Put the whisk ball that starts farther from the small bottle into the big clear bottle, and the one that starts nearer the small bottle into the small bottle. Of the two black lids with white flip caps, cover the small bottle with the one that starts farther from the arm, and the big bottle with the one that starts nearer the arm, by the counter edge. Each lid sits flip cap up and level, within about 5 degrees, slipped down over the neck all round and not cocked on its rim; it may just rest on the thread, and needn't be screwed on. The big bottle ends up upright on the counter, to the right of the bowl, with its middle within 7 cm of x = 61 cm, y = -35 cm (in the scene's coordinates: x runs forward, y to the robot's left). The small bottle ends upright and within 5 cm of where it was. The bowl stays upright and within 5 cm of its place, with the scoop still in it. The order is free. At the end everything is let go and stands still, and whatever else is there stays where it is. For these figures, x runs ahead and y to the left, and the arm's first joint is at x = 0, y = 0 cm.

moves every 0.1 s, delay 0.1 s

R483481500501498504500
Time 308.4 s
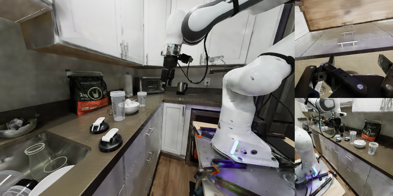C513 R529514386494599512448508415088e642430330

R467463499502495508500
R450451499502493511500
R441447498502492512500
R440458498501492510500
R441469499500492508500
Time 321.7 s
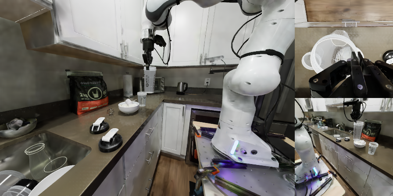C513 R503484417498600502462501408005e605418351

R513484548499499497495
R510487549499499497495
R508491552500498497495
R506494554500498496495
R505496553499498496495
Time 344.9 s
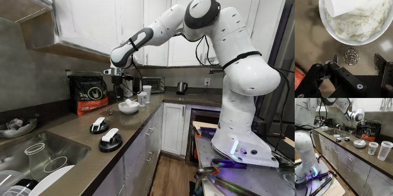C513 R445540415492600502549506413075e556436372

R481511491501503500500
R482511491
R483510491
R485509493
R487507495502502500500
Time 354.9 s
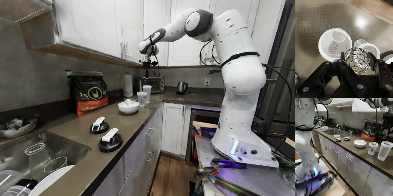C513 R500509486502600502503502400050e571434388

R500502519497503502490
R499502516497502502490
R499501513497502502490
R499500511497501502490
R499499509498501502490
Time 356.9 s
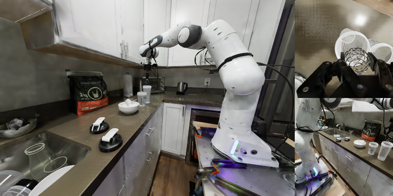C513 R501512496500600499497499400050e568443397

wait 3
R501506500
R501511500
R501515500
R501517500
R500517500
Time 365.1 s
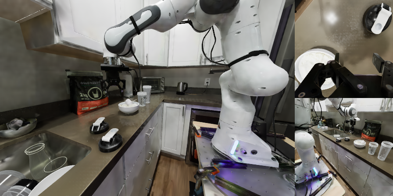C513 R449529389500600500408500460070e562430361

R485515460500513499500
R484514461500513499500
R483515462500513499500
R484515465499513499500
R485514470499511499500
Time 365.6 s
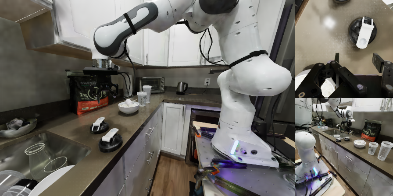C513 R443534373500600500403500476070e558432357

R488512475500509499500
R492508484500507499500
R494507487500506500500
R495506489500505500500
R496506490499504499500
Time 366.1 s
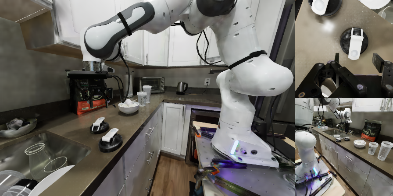C513 R439537364500600500401500486070e553435355

R497506491499503499500
R498506491499503499500
R498506491499503499500
R498506491500503499500
R498506491500503499500
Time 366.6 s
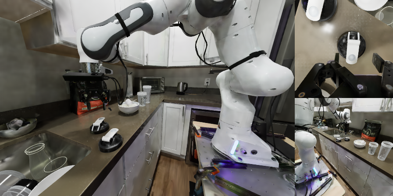C513 R437539361499600500400499490070e552436354

R499504493
R501503496
R502502499
R502501500
R502501500
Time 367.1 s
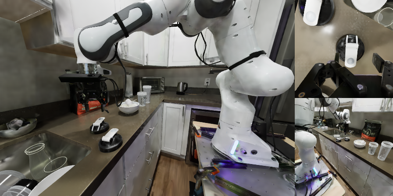C513 R436540359500600501400500492070e551437354

R502501500
R502501500
R502501500
R502501500
R502500500
R502500500
R502499500
R502499500
R501514500
R501525500499502499500
R500534500
R498535500
R497526500
R498521500500501502500
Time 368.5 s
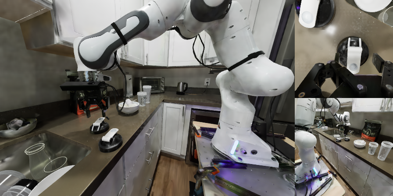C513 R437549359502600500400502494070e548440354

R498515500
R499513500
R499512500
R500512500
R501512500
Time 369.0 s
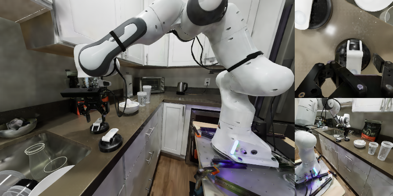C513 R436554359502600500400502494070e545442354

R501512500
R501512500
R501509500
R501506500
R501503500
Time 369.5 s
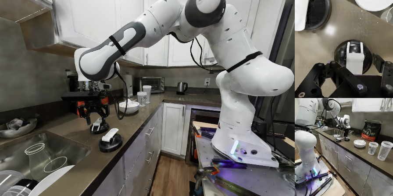C513 R436558359502600500400502494070e544443354

R501502500
R502501500
R503500500500501501460
R503499500500501501460
R503497500500500500460
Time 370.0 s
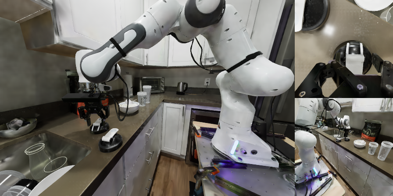C513 R435559359500600500400500495062e544443354

R503496500500500500460
R503498500500500500460
R502499500500500500460
R501499500500500500460
R500499500500500500460
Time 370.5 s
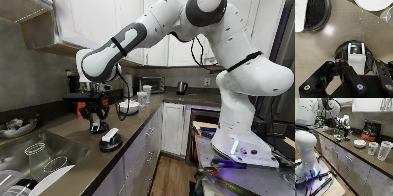C513 R436559359500600500400500495044e545443354

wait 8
R501486502
R502472504
R507454513
R513442521
R520440533
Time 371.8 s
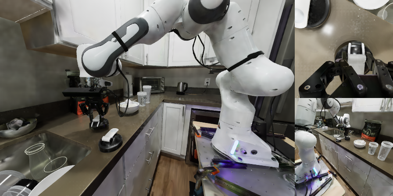C513 R436551361499600501400499496044e548440355

R525444542
R527457545498498498490
R528469543498498498490
R527478537497497498490
R526484534497497498490
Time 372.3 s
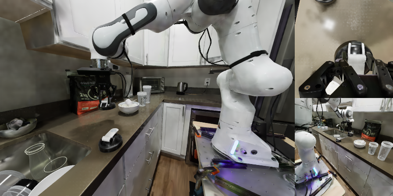C513 R442532377499600503400499498044e557432357

R525485534497497498490
R524486534497497498490
R524486536497497498490
R525487537497497499490
R524488536497497499490
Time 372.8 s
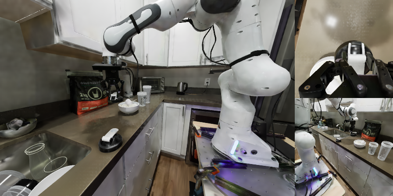C513 R450526392499600502400499497044e563429360

R524489537497497499490
R524490537497497499490
R523491536497497499490
R523491536497497499490
R523492537497497499490
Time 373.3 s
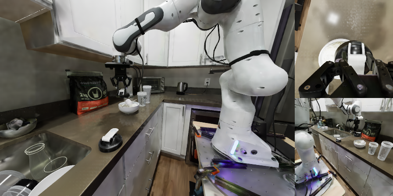C513 R458523408500600502400500497044e567427363

R523492536497497499490
R522493537497497499490
R522493537497497499490
R521493537497497500490
R520492538497497500490
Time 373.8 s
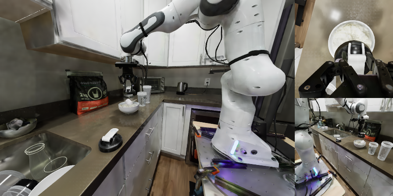C513 R467520424500600502400500498044e570427366

R519492539497497500490
R518491538497497499490
R517492539497497499490
R516492541498497500490
R514494541498497500490
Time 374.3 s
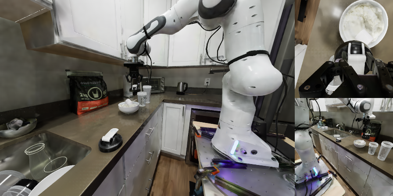C513 R476518439500600502400500498044e572426369

R513496542497497500490
R511498539497497499490
R507500536497497499490
R503502532498497499490
R499503524498496499490
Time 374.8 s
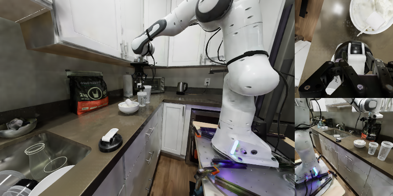C513 R484516453499600502400499498044e573427372

R497504520497496499490
R497504517497497499490
R497504516497497499490
R497504515498497499490
R497504515498497500490
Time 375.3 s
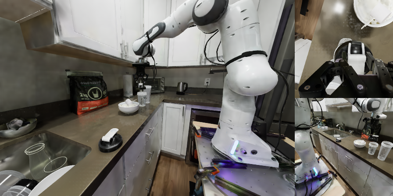C513 R486516459500600502400500498044e572428375

R497504514498497500490
R496504515497497500490
R495504513498497500490
R494503511498497500490
R493503508498497499490
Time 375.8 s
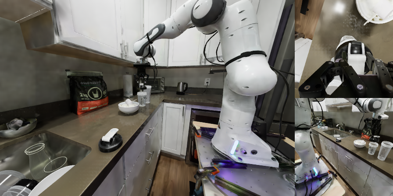C513 R488517462500600502400500498044e571429376

R492502507498497500490
R492502506498497500490
R493503506498497499490
R494502506498497499490
R494501505
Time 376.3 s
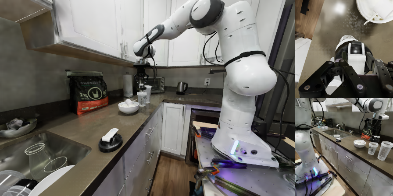C513 R488518463500600501400500496044e570430377

R495499503
R497498501
R499497499
R500498498
R501499498
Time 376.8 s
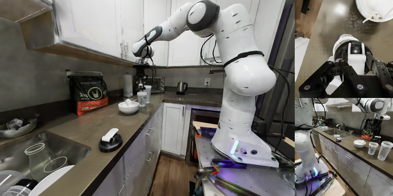C513 R486518464501600500400501494044e568431379

R502500498
R502500498
R502500498
R502500498
R502500498
R502500498
R506507498
R509512499
R510513499
R507514500
R504513501
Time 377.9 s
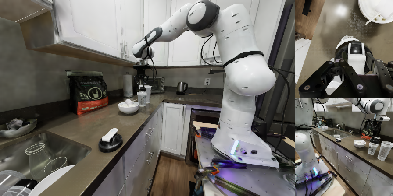C513 R488521464502600498400502495044e568431379

R501510501
R500510501
R499509501
R499509502
R498510502
